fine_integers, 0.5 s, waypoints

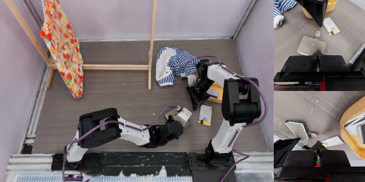R 253 -260 45, -13 24 -96, 42 -87 -27, 0. L 169 -177 40, 64 -61 -46, -69 -73 2, 0. Camera -172 0 960, 50 2 -87, 0 -100 -3
25289,-26048,4473,-28032,-6469,1031,0,16906,-17715,4037,22301,-8708,13397,0

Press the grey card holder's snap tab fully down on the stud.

25288,-26043,4473,-28029,-6468,1031,0,16699,-17811,2681,22375,-8928,13318,0
